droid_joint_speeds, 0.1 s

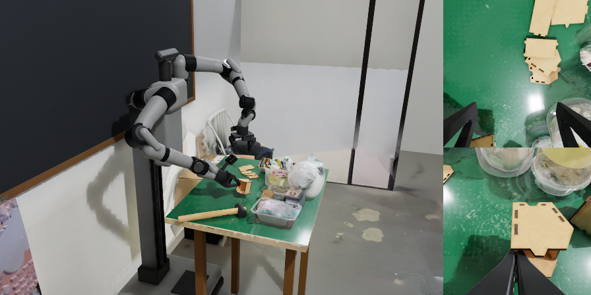R joints -14 69 -56 -123 32 3 4, 384 -98 62, 60 60 -53, 74 -67 8, 2. L joints -78 42 -87 -104 -87 -65 -15, 335 117 142, -1 1 -100, 76 65 -1, 75. Camera 873 -1652 832, -32 88 -34, 94 34 0

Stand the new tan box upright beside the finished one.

[-0.41, -0.07, -0.13, -0.05, -0.06, 0.85, -0.24, 1.00, 0.00, 0.00, 0.00, 0.00, 0.00, 0.00, 0.00, 0.16]
